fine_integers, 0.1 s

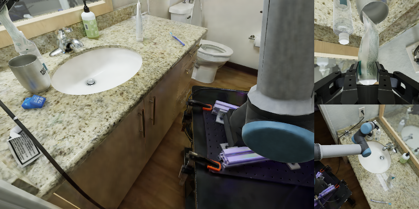R 767 -68 252, 74 28 -60, -23 96 16, 29. Camera 297 349 372, 7 -69 -72, -99 -13 4
76678,-6782,25240,-1732,22318,3133,2940

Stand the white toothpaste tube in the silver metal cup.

76918,-3989,24922,-2451,21803,3159,1921
